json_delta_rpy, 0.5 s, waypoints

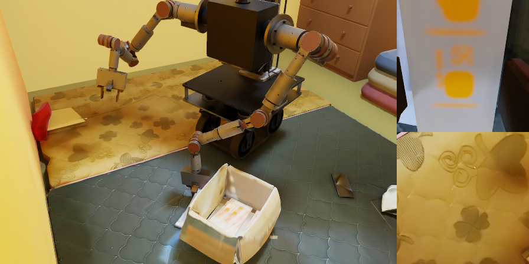R 460 -452 359, 30 -1 -96, 61 -77 20, 72. L 427 144 26, -3 7 -100, 37 -93 -7, 45. Camera 1320 938 1210, -62 -55 -56, -66 75 0

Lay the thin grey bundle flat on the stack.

{"right": {"position": {"x": 0.3, "y": 0.0, "z": 0.0}, "grip": 0.99}, "left": {"position": {"x": 4.3, "y": -0.7, "z": 1.1}, "rotation": {"roll": 0.0, "pitch": 0.0, "yaw": -0.1}, "grip": 0.60}}
